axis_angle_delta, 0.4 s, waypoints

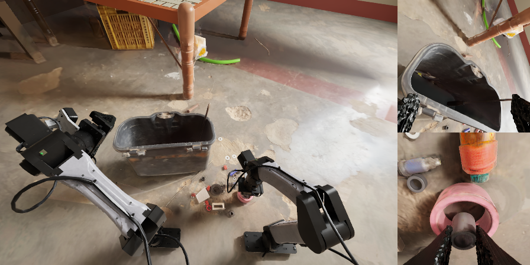R 189 -158 46, -4 -2 -100, -5 -100 2, 26. L 236 360 427, 87 -9 -49, 34 -62 71, 94. Camera -101 56 850, 62 2 -78, 4 -100 1

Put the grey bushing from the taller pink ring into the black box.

right position: 2.0 3.5 14.3; rotation: 0.31 -0.85 0.43 21.1; gripper: 1.5
left rotation: -0.24 -0.72 -0.65 0.1
